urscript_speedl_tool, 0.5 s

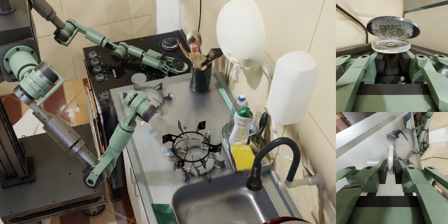R -94 1312 1207, 10 82 57, 27 -57 77, 14. L 55 1558 1740, 91 15 -39, -40 1 -92, 28. Camera 1430, 0 74 68, 100 0 0

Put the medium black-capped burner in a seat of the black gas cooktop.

speedl(in_tool([0.064, 0.213, 0.095, -0.35, 0.21, -0.21]), a=5) # right
rq_move(255) # right
speedl(in_tool([-0.009, 0.003, -0.105, 0.00, 0.00, 0.00]), a=5) # left
rq_move(158) # left
